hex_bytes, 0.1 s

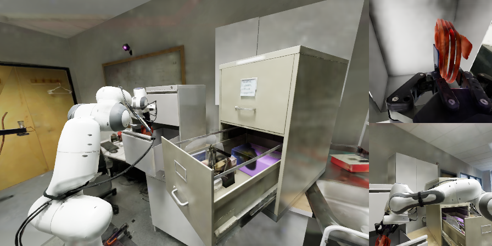R -319 294 1093, 0 93 36, -81 -21 55, 32. Camera 638, -1 24 97, 100 5 0

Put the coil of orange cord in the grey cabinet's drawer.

80180780B7FA8097FDFFE
